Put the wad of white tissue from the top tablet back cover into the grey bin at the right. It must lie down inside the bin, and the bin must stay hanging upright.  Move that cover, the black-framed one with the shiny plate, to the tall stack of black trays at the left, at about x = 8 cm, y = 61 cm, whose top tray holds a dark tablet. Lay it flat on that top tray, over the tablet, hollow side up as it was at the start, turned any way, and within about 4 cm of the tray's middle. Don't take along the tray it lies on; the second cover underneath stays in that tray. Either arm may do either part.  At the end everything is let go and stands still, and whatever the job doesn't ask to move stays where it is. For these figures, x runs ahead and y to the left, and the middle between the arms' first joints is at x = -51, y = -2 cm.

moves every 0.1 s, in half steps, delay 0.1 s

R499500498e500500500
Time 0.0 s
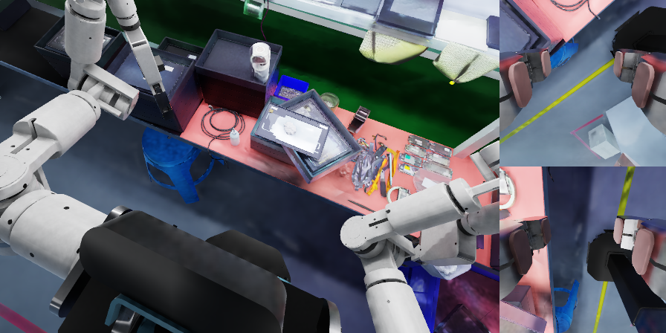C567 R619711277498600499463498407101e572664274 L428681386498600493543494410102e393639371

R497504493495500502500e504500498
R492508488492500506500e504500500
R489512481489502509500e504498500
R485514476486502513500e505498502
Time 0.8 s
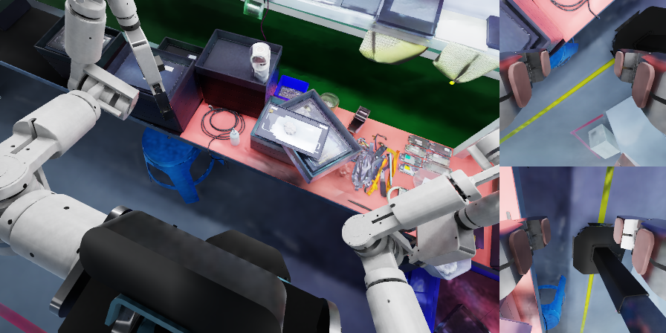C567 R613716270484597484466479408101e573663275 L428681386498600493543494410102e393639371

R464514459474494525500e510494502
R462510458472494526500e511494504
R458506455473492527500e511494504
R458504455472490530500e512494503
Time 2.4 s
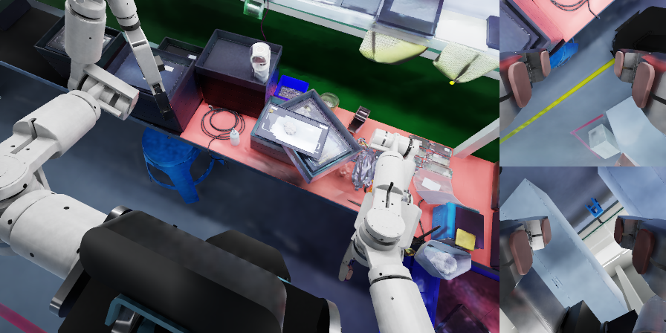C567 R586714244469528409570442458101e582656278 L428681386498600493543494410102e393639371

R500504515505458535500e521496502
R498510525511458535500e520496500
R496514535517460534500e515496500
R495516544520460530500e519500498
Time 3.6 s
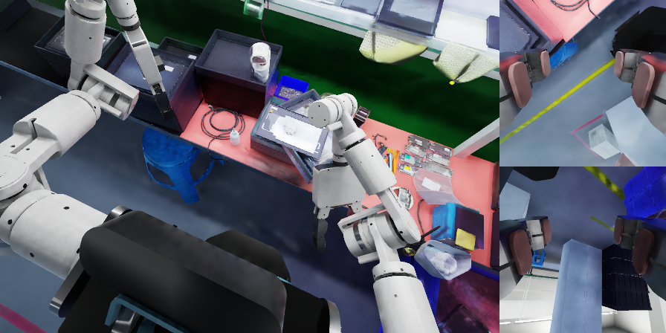C567 R572720279508574433598507519101e590655278 L428681386498600493543494410102e393639371

R462470591547486523500e512504497
R463460589547490521500e512504497
R466452585547492521500e512504497
R471446583546496519500e512504497
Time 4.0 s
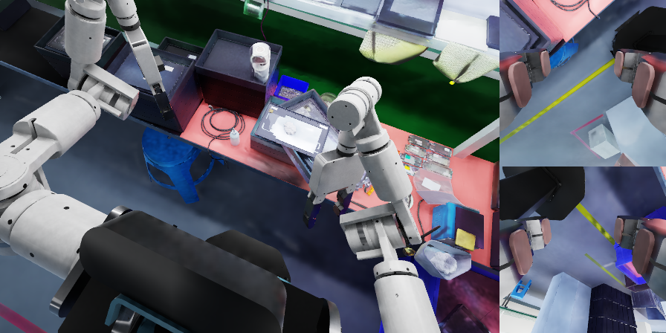C567 R562711301497594467593515534101e592655278 L428681386498600493543494410102e393639371

R476440579545498517500e510504498
R482434572543500518500e510504498
R487432565540502517500e508504499
R493432558537504514500e508504499
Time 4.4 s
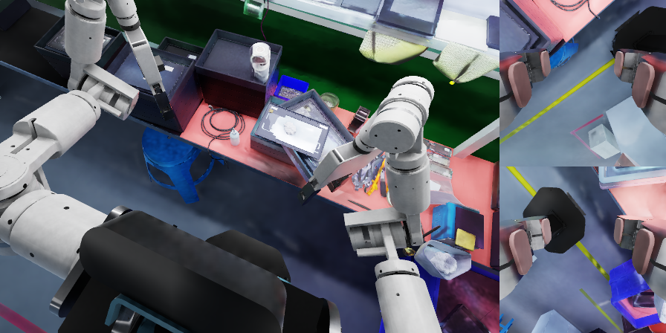C567 R557699315485599494591516539101e594656278 L428681386498600493543494410102e393639371

R498432549534504513500e506502499
R501434541532504512500e505504498
R505440535529506511500e505504498
R509446529526506510500e507504497
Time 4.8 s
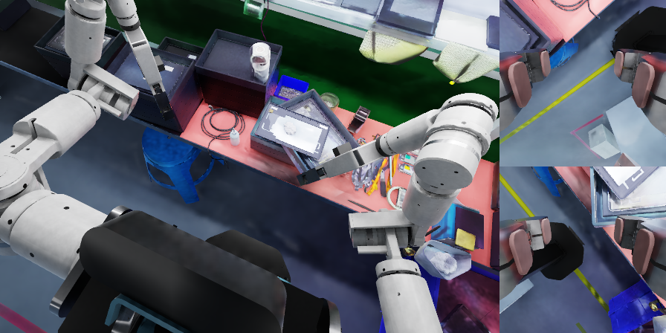C567 R555685326474595520590516541101e595656278 L428681386498600493543494410102e393639371

R511452524522506510500e505504498
R510462517517506508500e504502498
R509470511513504505500e504502498
R510480507510504502500e504500498
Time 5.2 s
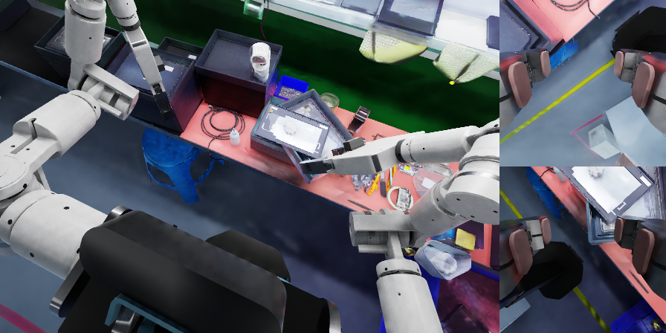C567 R555674331468588536590516540101e595657278 L428681386498600493543494410102e393639371

R508490503e504500498
R507498501e504500498
R508502499
R507504497
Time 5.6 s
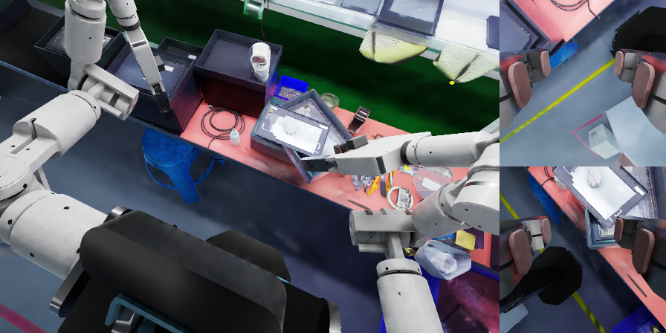C567 R556672332468587538590516540101e595656278 L428681386498600493543494410102e393639371

R505504498
R505504498
R507504497
R505502498
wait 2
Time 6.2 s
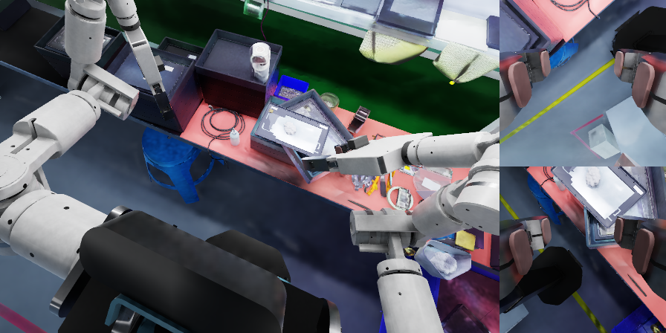C567 R556672332468587538590516540101e596657277 L428681386498600493543494410102e393639371

hold
R492514521505498502500
R485526544510498502500
R478546564512496503500e550548456
R472556580515494504500e560554443
R480566583515496504500
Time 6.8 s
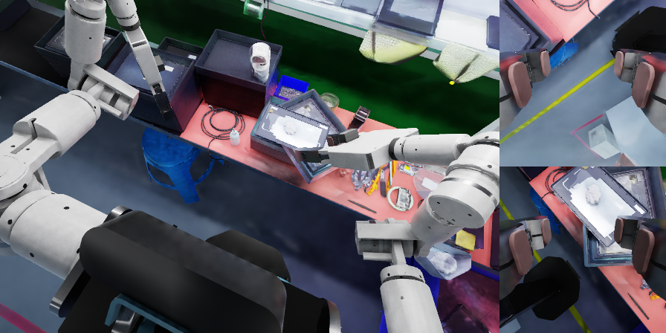C567 R552677344465582545589514544101e601664271 L428681386498600493543494410102e393639371

R475564586516496506500
R469564584515496504500e574526441
R474564584515496504500e611494439
R491558568512496501500
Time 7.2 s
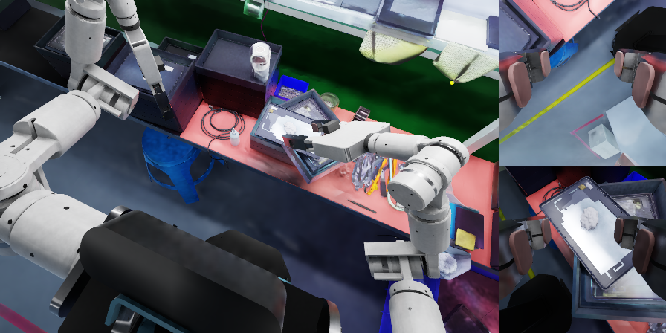C567 R544689366458572556586512549101e613672260 L428681386498600493543494410102e393639371

R496546550509498500500
R495522524
R502510504e517490494
Re511490500
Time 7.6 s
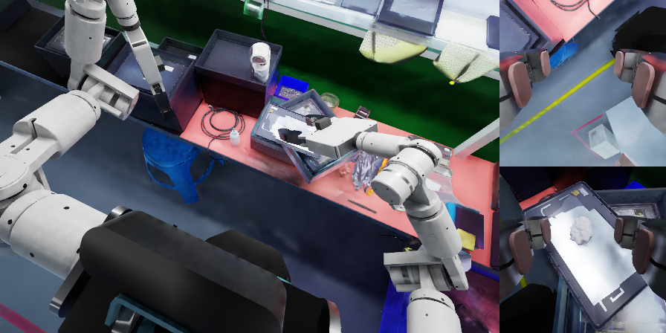C567 R543695372458570558586510550101e623670255 L428681386498600493543494410102e393639371

hold
hold
hold
R494508505500500500489
R488518512500500500489
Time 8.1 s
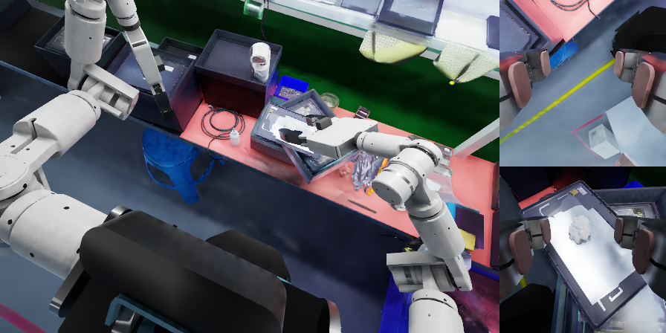C567 R543696373458570558586510550084e624669255 L428681386498600493543494410102e393639371

R481528517499500498485e509486505
R474534520499500498481e510480509
R489528514
R496520506
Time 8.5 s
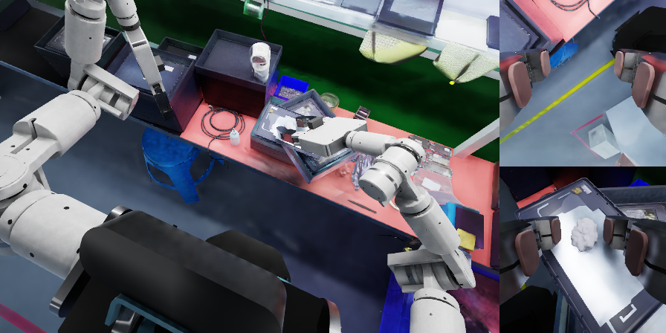C567 R538701376458570558586510550072e625667255 L428681386498600493543494410102e393639371

R499514503
R498512501e523480497
R500510500e525480498
R506506499
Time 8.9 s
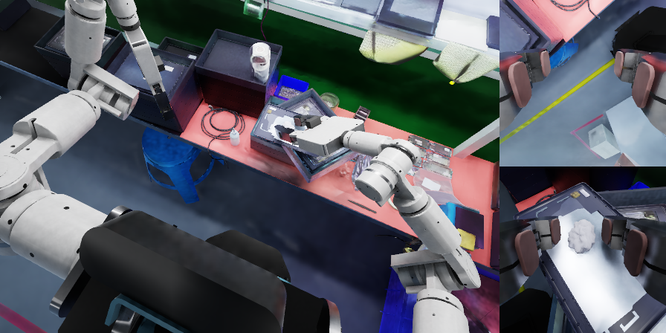C567 R537701378458569559586509551071e626666255 L428681386498600493543494410102e393639371

R512516492
R505502496
hold
hold
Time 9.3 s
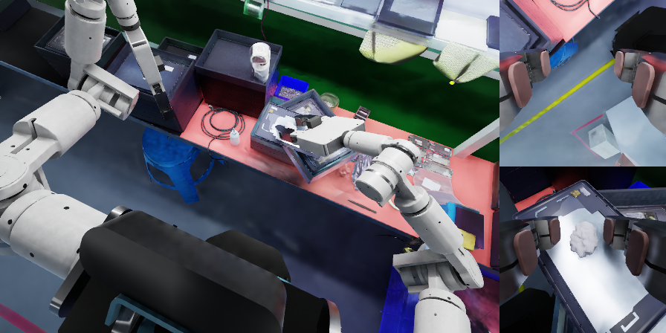C567 R538701377458569559586509550071e627665255 L428681386498600493543494410102e393639371

R502504499
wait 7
R499502498500500500460
R501502497500500500460
hold
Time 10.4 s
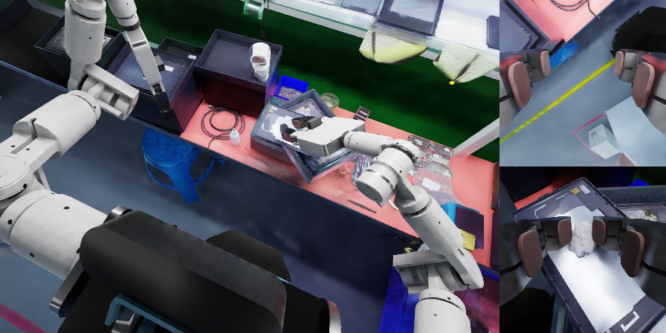C567 R538702377458570558586510550031e627665255 L428681386498600493543494410102e393639371

hold
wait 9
R501494502
R501488502
R508472494
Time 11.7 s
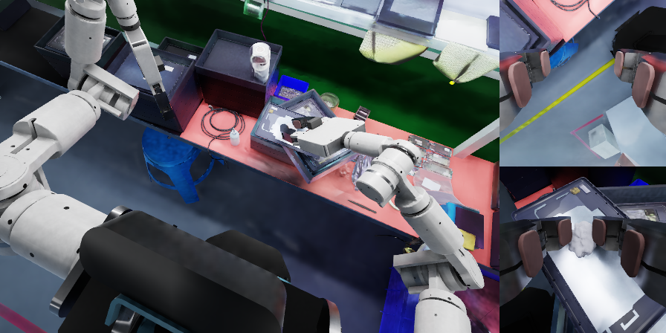C567 R538702377458570558586510550032e627665255 L428681386498600493543494410102e393639371

R518458486e526470504
R520452482e529470500
R526456480
R514474487
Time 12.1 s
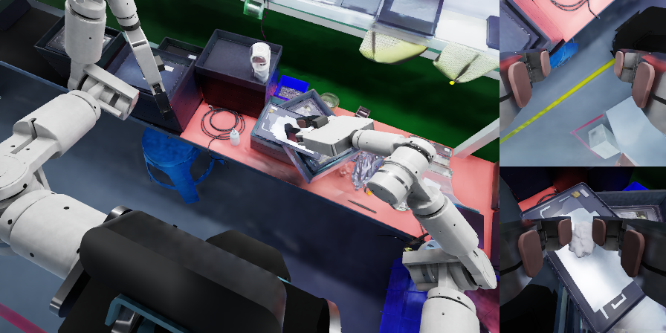C567 R541695373458570557586509551032e631661255 L428681386498600493543494410102e393639371

R504490498
hold
hold
R526500484491506500500
R553502466484512498500
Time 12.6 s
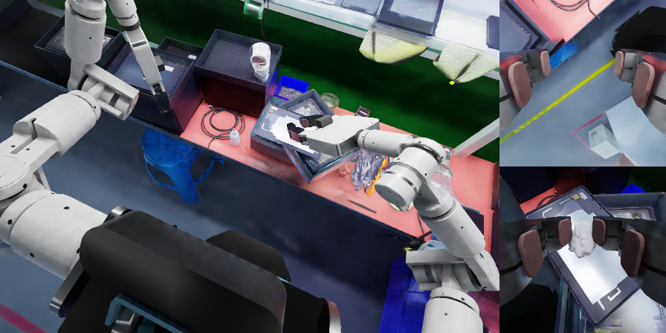C567 R544694370459572556587511549032e633658255 L428681386498600493543494410102e393639371

R585502449474518496500
R605504436468522497500e507478510
R615500433467524495500e499486512
R609502430466524498500
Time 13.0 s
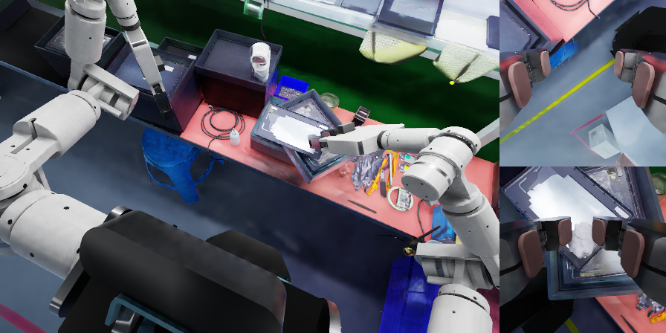C567 R563695359469583546593516534032e636654256 L428681386498600493543494410102e393639371

R608500432468524497500
R612502432468524497500e498482514
R611506429465524496500e488492518
R599510427466524498500
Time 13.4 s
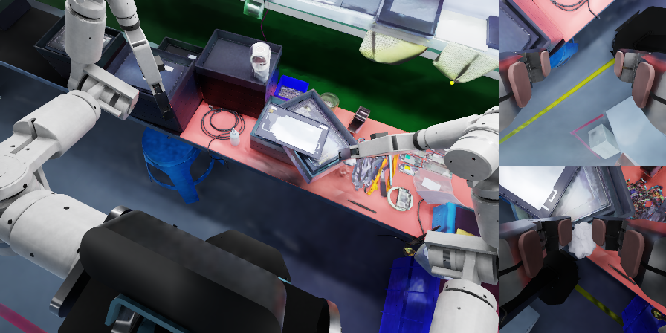C567 R587697343478593528597520512032e637649257 L428681386498600493543494410102e393639371

R603510426474524496500
R605514422483522497500e518518472
R604518419489520496500e517538460
R596524416491520495500
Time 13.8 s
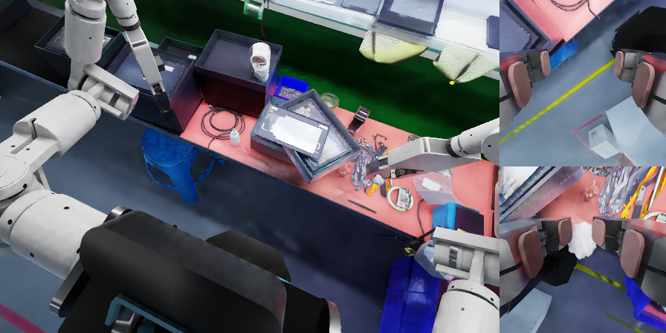C567 R611700324484598514598517491032e641650253 L428681386498600493543494410102e393639371

R598524415493520494500
R601526411493520494500
R602526409493520494500e521534438
R600526409493520494500e515534441
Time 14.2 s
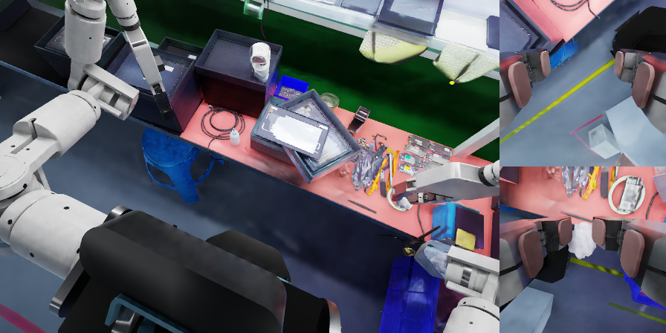C567 R629705308490599511597513478032e647655242 L428681386498600493543494410102e393639371

R592528413492520497500
R598528410491520495500
R600526409493520494500
R600526409493520494500
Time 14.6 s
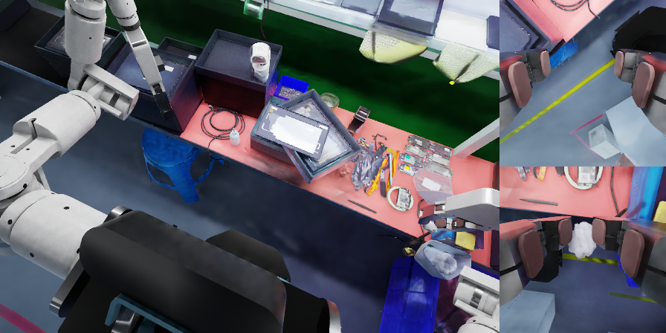C567 R652711287495600506592507462032e652660225 L428681386498600493543494410102e393639371

R598536410491522495500
R594546412490524493500
R571554433493516494500
R549560454497508497500
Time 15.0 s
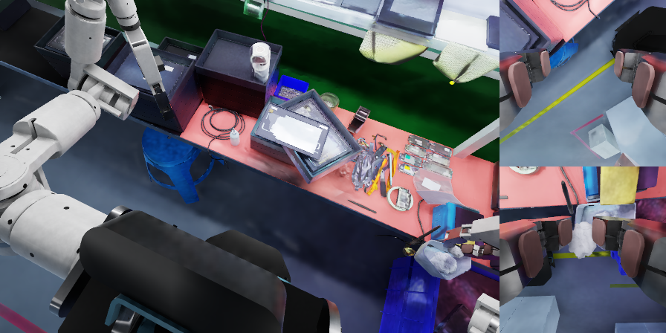C567 R670718273499600502586501450032e655661211 L428681386498600493543494410102e393639371

R531564471
R519564478
R511564486
R507566490e499502459
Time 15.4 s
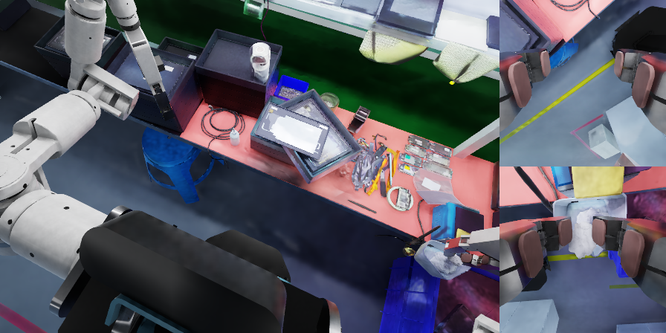C567 R676733268500600501585500448032e655665200 L428681386498600493543494410102e393639371

R504554494e504494465
R504540489
R502520495
R501506497
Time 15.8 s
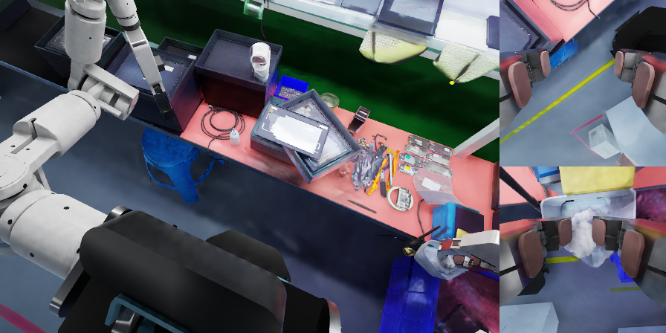C567 R677741267500600501585501447032e654665195 L428681386498600493543494410102e393639371

hold
hold
hold
R500500500500500500527
R500502500500500500527
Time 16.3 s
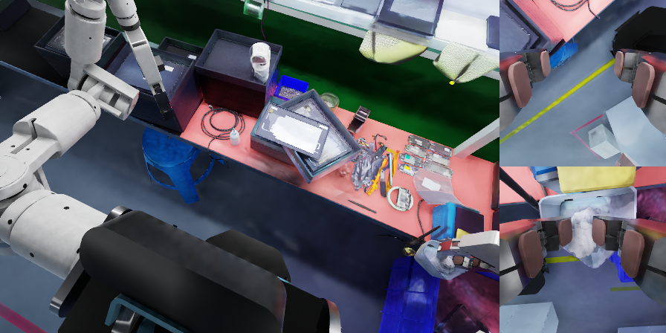C567 R677742267500600501585501447050e654665195 L428681386498600493543494410102e393639371

R500500500500500500508
hold
hold
hold
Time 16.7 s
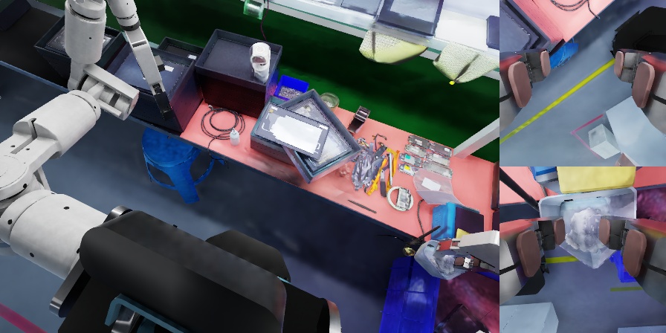C567 R677742267500600501585501447058e654665195 L428681386498600493543494410102e393639371

hold
hold
hold
hold
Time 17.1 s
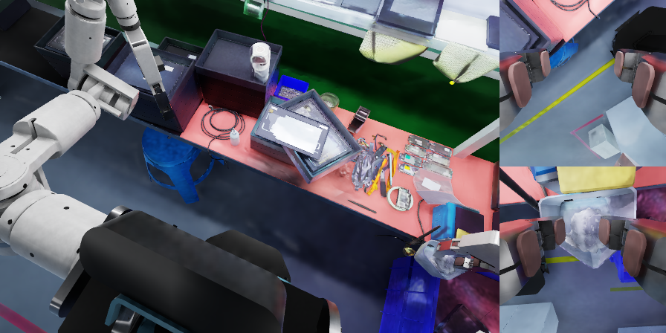C567 R677742267500600501585501447058e654665195 L428681386498600493543494410102e393639371

R500484500
R500468500
R501446502
R500430500e521464513
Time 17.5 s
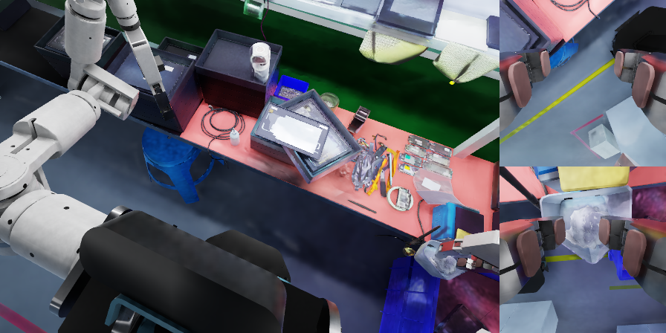C567 R677738266500600500585500447058e655663196 L428681386498600493543494410102e393639371

R498410495e525456511
R498400486
R498414490
R498434495
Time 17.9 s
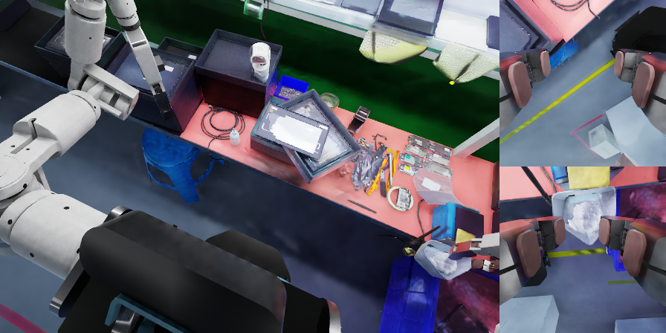C567 R676720264500600500585500447058e659657199 L428681386498600493543494410102e393639371

R499466498
R501490502
hold
hold
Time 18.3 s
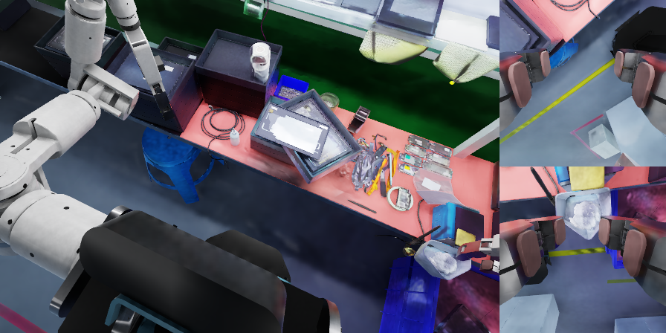C567 R676713263500600500585500447058e660654201 L428681386498600493543494410102e393639371

L503500501e500500500
L508496503500500496500e504502498
L516492506500498489500e505506498
L528490509502498484500e509508496
L536486512502498479500e514510496
L542482516500496476500e517512494
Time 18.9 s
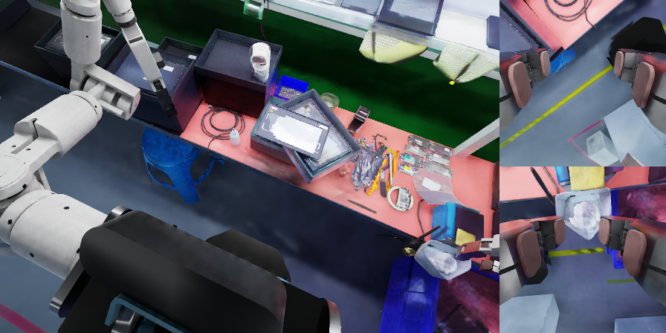C567 R676713263500600500585500447058e660654201 L432679387507600493544491411102e394640370

L546478519500494471500e521514493
L547474521501494469500e525516491
L549472522501492467500e528518490
L549472522499490463500e530520489
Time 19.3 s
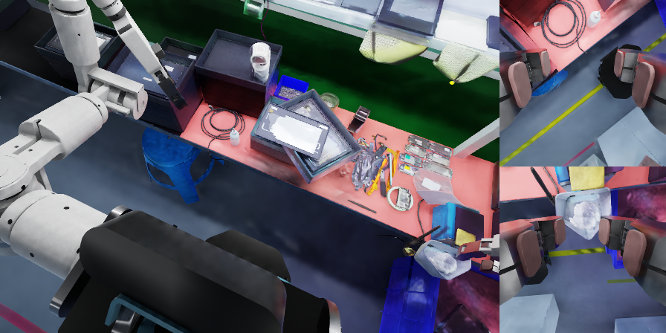C567 R676713263500600500585500447058e660654201 L442675391528596495545482412102e399644369

L547472523498490461500e533522485
L544472524497488460500e537522484
L542474525496486458500e540522482
L537478523494484457500e543524479
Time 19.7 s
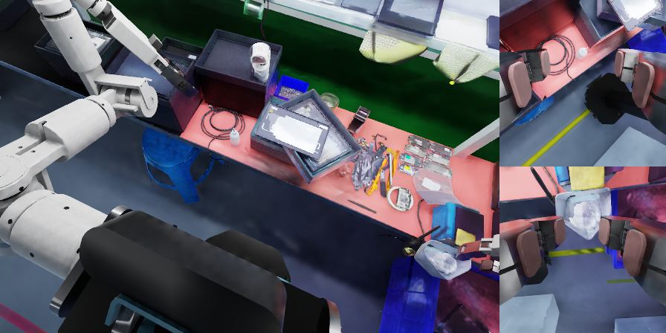C567 R676713263500600500585500447058e660654201 L451669397554584497545468416102e406648366

L533484520492482458500e545522478
L530492517490482458500e548522474
L526500515488482459500e550520474
L524508509486480458500e551518471
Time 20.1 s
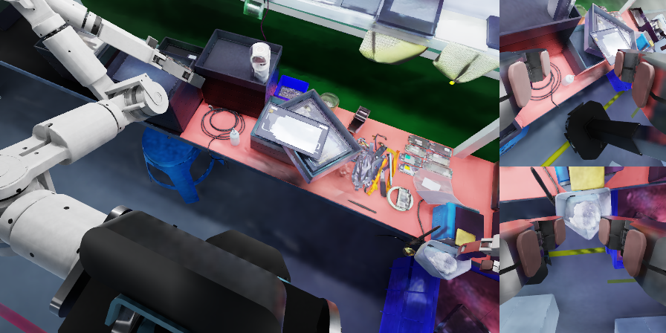C567 R676713263500600500585500447058e660654201 L458666401580561502542448425102e417653360

L523518503484480459500e553518467
L525526498481480462500e553516467
L526532490480480465500e553512466
L529540481478480466500e554510465
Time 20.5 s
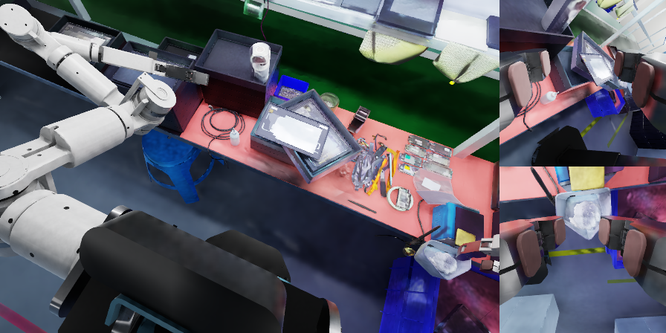C567 R676713263500600500585500447058e660654201 L463671401593537509534429439102e428656353

L533546472475480468500e554506463
L536546464473482468500e552504464
L540546458474484470500e548502465
L544548452473486475500e547500464
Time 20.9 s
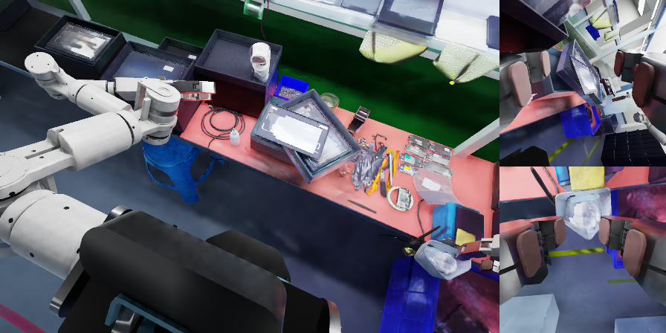C567 R676713263500600500585500447058e660654201 L469680395597520516525414456102e437657347

L546544447474486476500e545496464
L548540441474488476500e543494468
L550536440473490479500e539494469
L548530441475490483500e535492471
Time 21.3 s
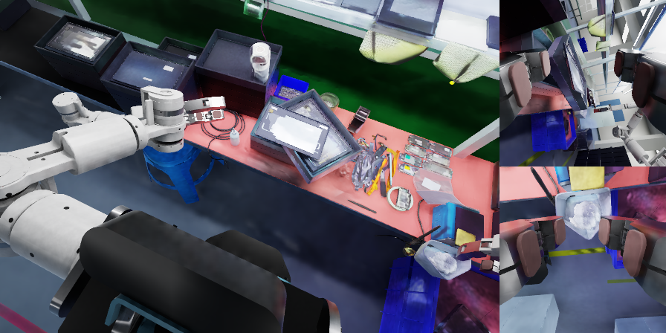C567 R676713263500600500585500447058e660654201 L478689384597507523513404475102e446657340

L546524440477492484500e532492473
L544518445480494485500e525494478
L539514450483494486500e522494481
L533510457484496489500e519494483
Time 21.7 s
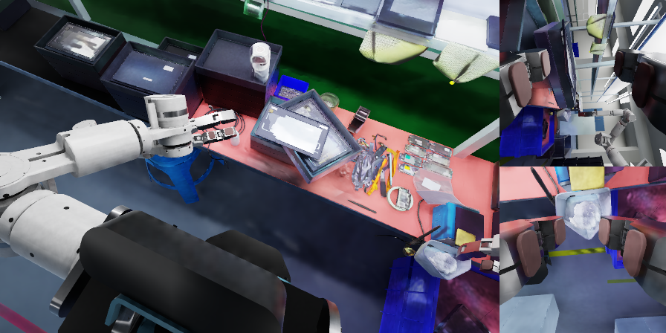C567 R676713263500600500585500447058e660654201 L488694372596500528502400491102e452655335

L527508466488498492500e516494486
L520504476491498495500e511496491
L511502486494498496500e506498495
L505500496e502500499
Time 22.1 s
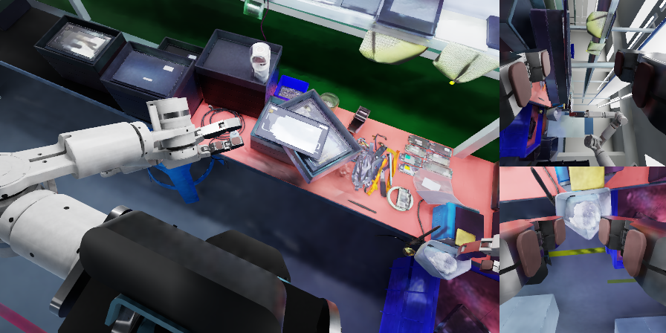C567 R676713263500600500585500447058e660654201 L493695365595497530497400499102e455654332

hold
hold
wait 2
L512510497501496502487
L522518495500490504487
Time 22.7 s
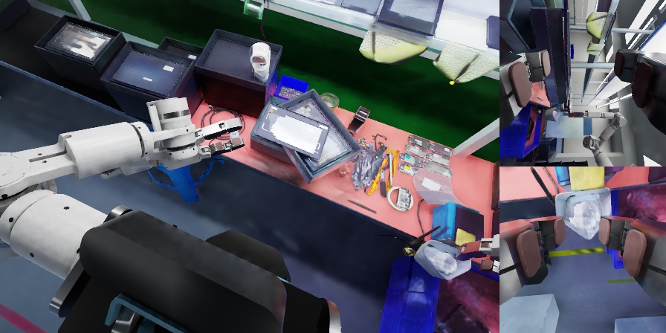C567 R676713263500600500585500447058e660654201 L494696365595497531497400499081e456653331

L535528491496484506486
L543536489496482506479e519454509
L549526498497484503483
L552520508497486503491
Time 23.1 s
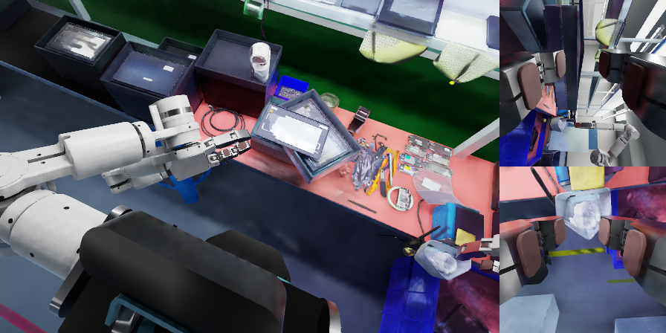C567 R676713263500600500585500447058e660654201 L500703363591502541502400501045e460648330

L554512513499492503517e508452518
L554502524500498500493
L542498525500500500508
L533496516499500498495e494472520
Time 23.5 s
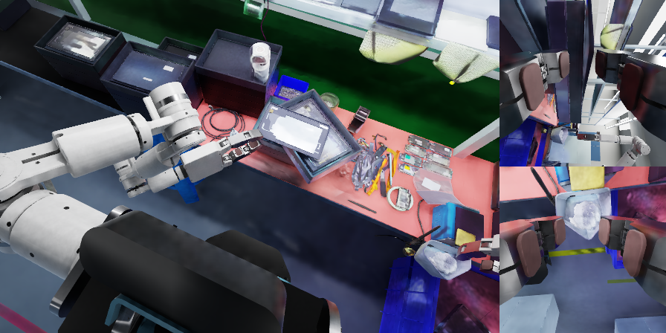C567 R676713263500600500585500447058e660654201 L511706367589505546504400502044e462639332

L519498509e491486519
L503498507500500500509
hold
hold
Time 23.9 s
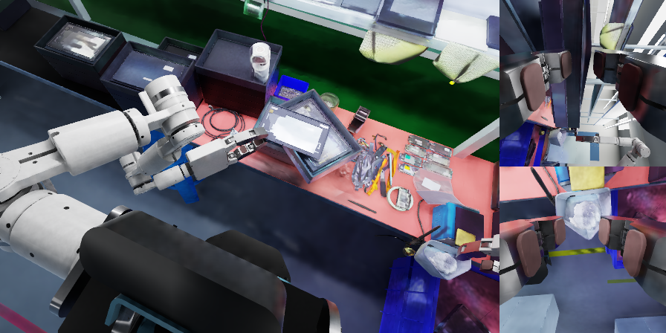C567 R676713263500600500585500447058e660654201 L515705368589504546503400502040e462636334

L500500500500500500508
hold
hold
L500500500500500500505
